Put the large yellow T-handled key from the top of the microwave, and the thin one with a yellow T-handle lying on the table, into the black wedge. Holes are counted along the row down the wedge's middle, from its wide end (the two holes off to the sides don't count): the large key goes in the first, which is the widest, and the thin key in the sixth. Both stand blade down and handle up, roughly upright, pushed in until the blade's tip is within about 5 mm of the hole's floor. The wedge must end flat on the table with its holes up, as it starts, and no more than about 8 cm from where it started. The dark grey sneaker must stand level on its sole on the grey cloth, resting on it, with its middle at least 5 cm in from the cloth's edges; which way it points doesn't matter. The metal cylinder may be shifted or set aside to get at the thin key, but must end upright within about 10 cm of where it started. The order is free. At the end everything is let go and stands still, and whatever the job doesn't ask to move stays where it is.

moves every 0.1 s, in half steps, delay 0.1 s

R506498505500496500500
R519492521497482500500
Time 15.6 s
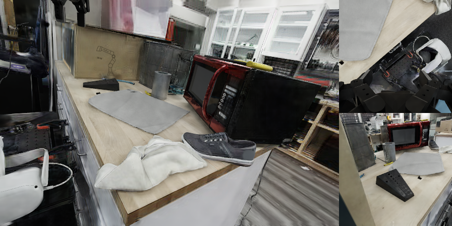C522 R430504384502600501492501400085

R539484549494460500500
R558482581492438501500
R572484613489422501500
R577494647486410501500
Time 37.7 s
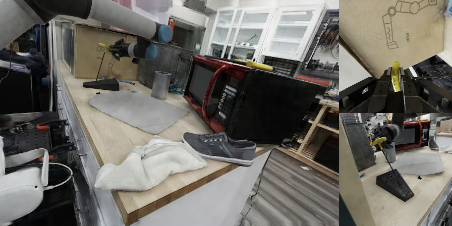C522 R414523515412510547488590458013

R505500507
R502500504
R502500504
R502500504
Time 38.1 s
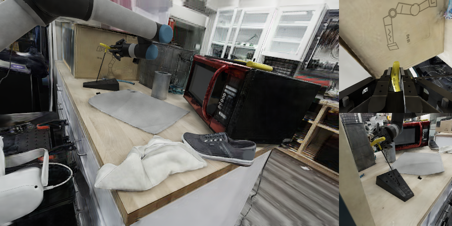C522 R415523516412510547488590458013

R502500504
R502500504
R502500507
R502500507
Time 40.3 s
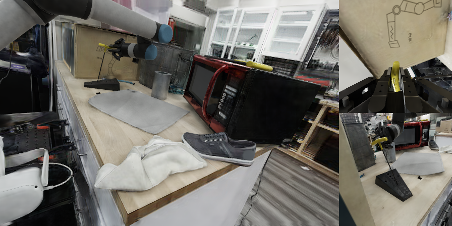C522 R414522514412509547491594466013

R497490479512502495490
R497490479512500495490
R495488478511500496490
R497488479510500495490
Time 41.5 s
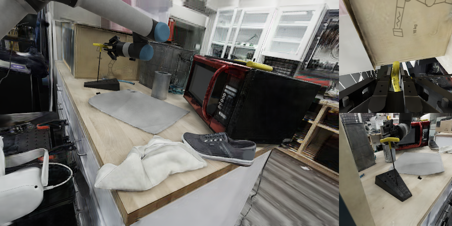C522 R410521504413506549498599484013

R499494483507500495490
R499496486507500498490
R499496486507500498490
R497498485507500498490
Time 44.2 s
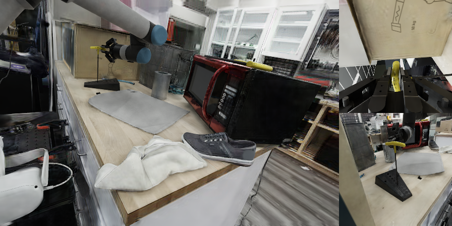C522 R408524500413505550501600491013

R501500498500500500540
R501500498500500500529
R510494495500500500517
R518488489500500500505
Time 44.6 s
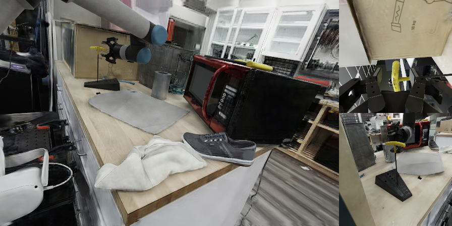C522 R409524500413505550501600491055

R527480484
R532476480
R542466473505502497500
R548460462511504493500
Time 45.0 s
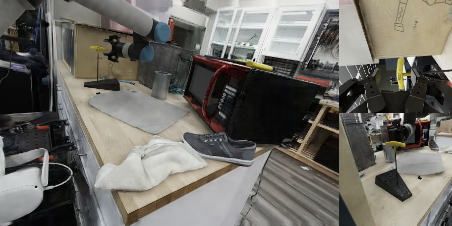C522 R414520496413505550501600491056

R554448449522506487500
R558440441527508484500
R539456457520506486500
R517478480508504494500
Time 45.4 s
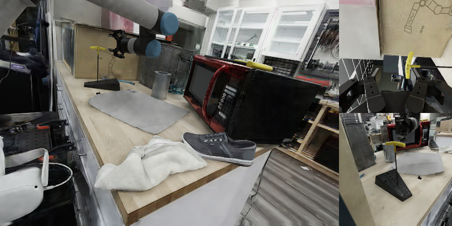C522 R424511487416505554509599505056

R500494497
R500494500
R500494500
R500494500
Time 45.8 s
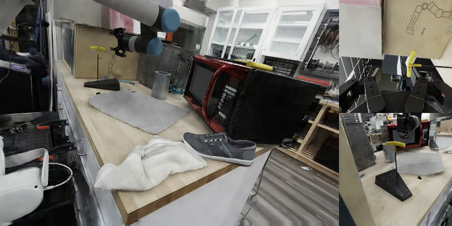C522 R423511487416505554509599504056

R500496500
hold
R504496495504498495500
R514496486513494485500
R532496469526488470500
R553500453537482453500
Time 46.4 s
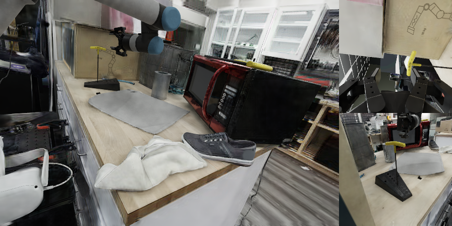C522 R426511485415509552517598512056

R573504436545476438500
R595508423551470425500
R619514410554462412500
R648516397555456402500
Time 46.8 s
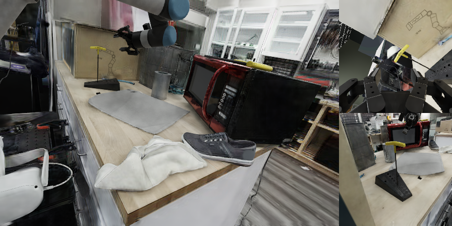C522 R441512472415532542550574545056

R674516385548452394500
R700508373539450389500
R720496365528446387500
R736474352515446387500
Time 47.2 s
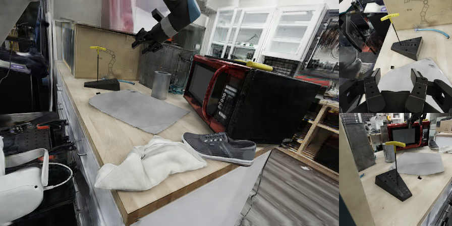C522 R475514450440573533562517577056

R743448342502448389500
R739424330490454394500
R722400326479458401500
R696382325470466412500
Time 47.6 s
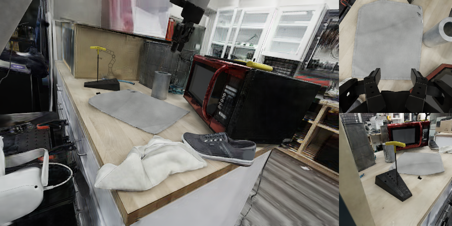C522 R518502420492598518535486593056

R664370332465474423500
R632372348465482436500
R599384371469488450500
R566408401476492464500
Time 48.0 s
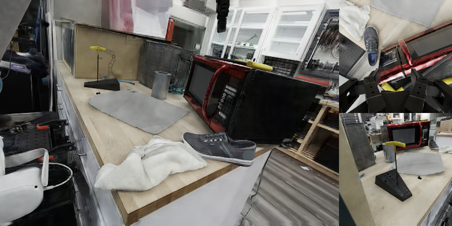C522 R544480393532595499517495598056

R538440437485496477500
R516476472493498489500
R506494492
hold
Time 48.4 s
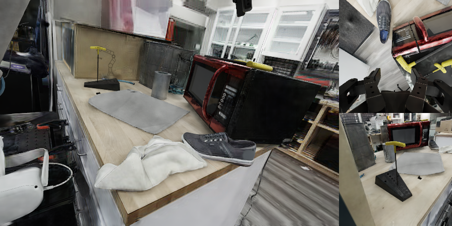C522 R549473385542591494515500599056

hold
hold
hold
R507508501499496502500
R527524505500484503500
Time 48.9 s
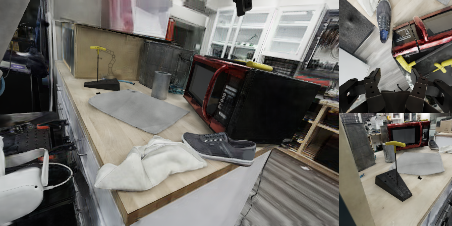C522 R549473385542591494514500599056

R553548509499468504500
R575568511502454504500
R585580512500446503500
R589582510502444501500
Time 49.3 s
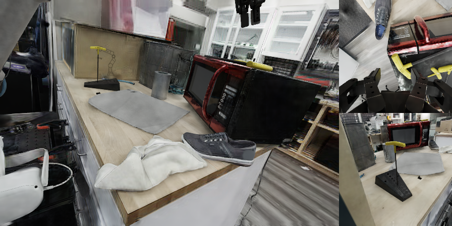C522 R560482387540592504490500599056

R583578508500446497500
R567566505501456496500
R543544502501472496500
R520524501501488498500
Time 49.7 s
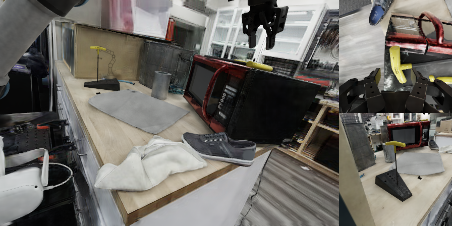C522 R572494388539591516462500592056

R508510499
R503506500
hold
R502504501
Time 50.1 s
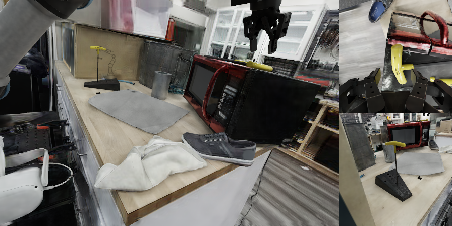C522 R573495388539590517461500592056

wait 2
R500510503499500502494
R500518503499500502494
R500520503500500500495
R499518504500500500495
R496512505500500500495
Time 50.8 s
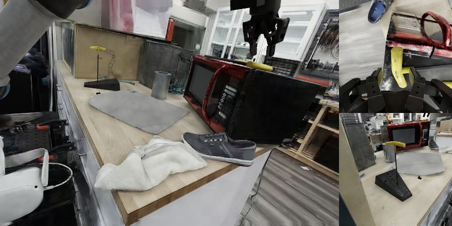C522 R573498388539591517461500592049

R496510505500500500495
R496508505
R499504504
R499502504
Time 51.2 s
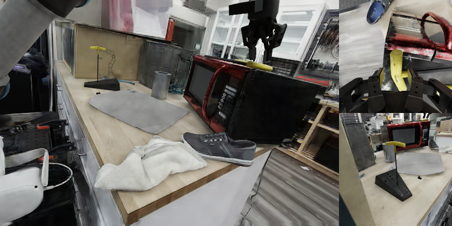C522 R573501388538591516461500592044

R499502504
R499506504
R498502506
R498500506
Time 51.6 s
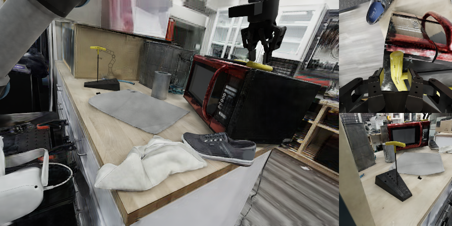C522 R573502388538591516461500592044

R498500506
R499502504
R499500504
R499500504
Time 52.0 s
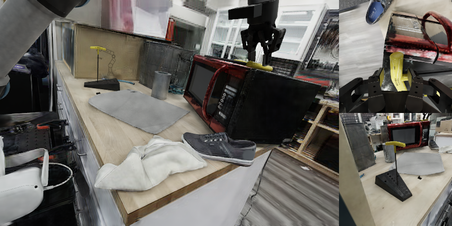C522 R574503388539591516461500592044

R499500504
R499502504
R499502507
R500502506
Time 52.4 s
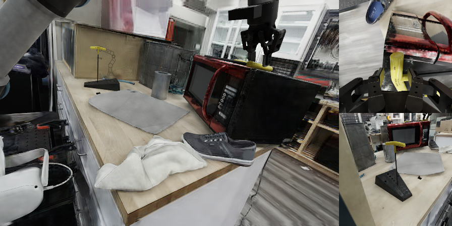C522 R574504388539591517461500592044

R500502506
R500504506
R500506506
R500506506
R502508504
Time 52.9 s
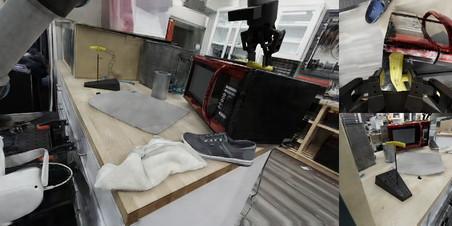C522 R574504388539591517461500592044

R500508506
R500506506
R499504504
R499504504500500500460
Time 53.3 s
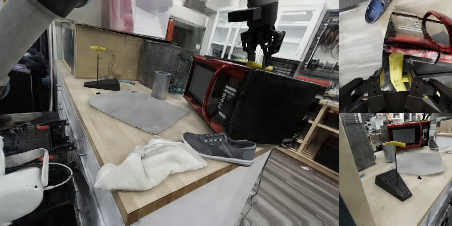C522 R574504389539591517461500592044

R499504504500500500460
R500502503500500500460
R499496502500500500474
R499498502500500500476
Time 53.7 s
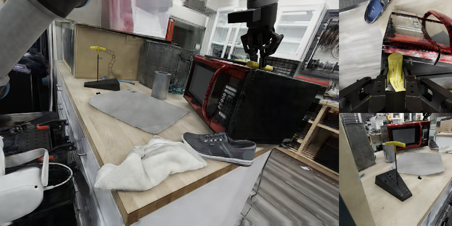C522 R574505389539591517461500592024

R499498502500500500476
R500498500500500500476
hold
hold
hold
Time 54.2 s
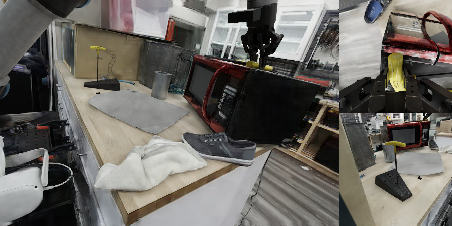C522 R574505389539591516461500592024

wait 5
R498494499
R497486497
R487468497
R480456496
R473448495500498497490
R473448495501496493490
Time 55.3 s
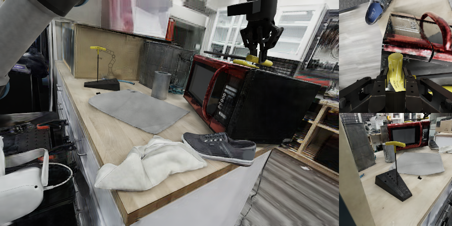C522 R571499389538591517461500592024

R476456498500488484490
R479464500501484477490
R480472502501480472490
R479474503502478467490
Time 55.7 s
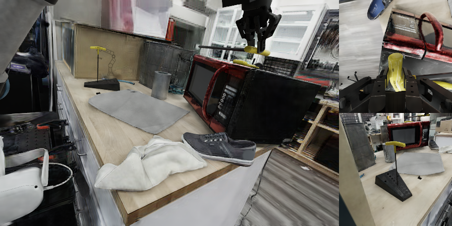C522 R568493389547586521453504588024

R482478503500476466490
R482478503500476466490
R489482501501486477490
R493488499501494490490
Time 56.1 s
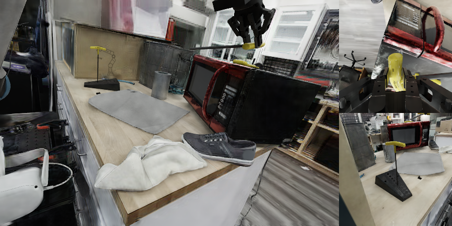C522 R565490391559575529443514581024

R498494496
R498496496
R500496497
R498496499
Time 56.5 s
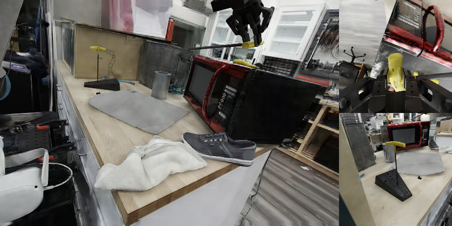C522 R565490390559575529443514581024

R498496499
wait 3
R498500509501496498490
R487502536501486493490
R472508579499470486490
R450512623498454477490
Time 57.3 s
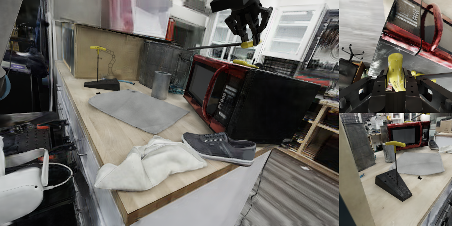C522 R563490396560573533438517576024

R426516658496440471490
R397516683497428463490
R365518698496420455490
R333518702499414449490
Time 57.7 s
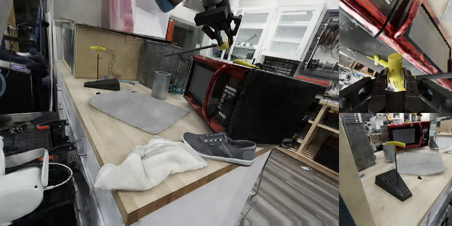C522 R547493426556561556417534545024

R303518697500412442490
R276516683503412437490
R256516663506416434490
R244516634509420434490
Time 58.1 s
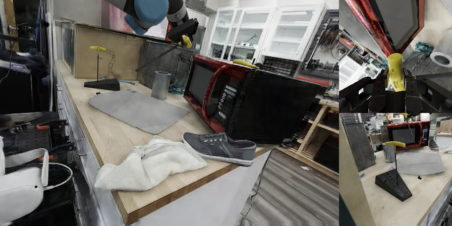C522 R509496459537541583424565501024

R243516607510426435490
R254514577512432439490
R276514553513442445490
R308514534512454455490
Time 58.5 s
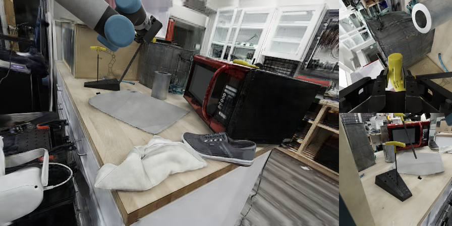C522 R465498474510525596460589481024

R353510519510466467490
R407508510507478480490
R456504505503490490490
R486504504
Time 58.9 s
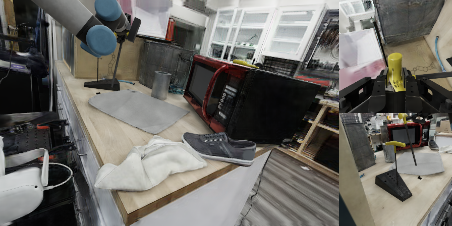C522 R445499477499519598478596481024

R496504502
R496504502
R496504502
R497504500
